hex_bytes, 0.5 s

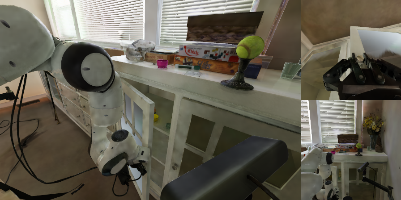R -27 686 448, 25 95 19, -59 0 81, 31. Camera 136, 1 46 89, 100 -3 0

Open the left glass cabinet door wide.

8B581D7CB81881A84EFFF
